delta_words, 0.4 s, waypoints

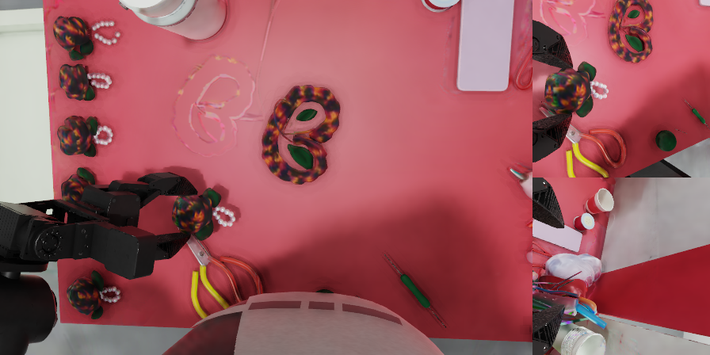R 327 616 -15, -19 59 78, 97 0 24, 92. L -203 799 -175, 52 85 -11, -17 -2 -98, 57. Camera 870, -11 98 -15, 99 12 0

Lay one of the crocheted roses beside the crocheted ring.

L right 154 up 3 away 54 tipaway 1 cw 7 tipright 1 close 28
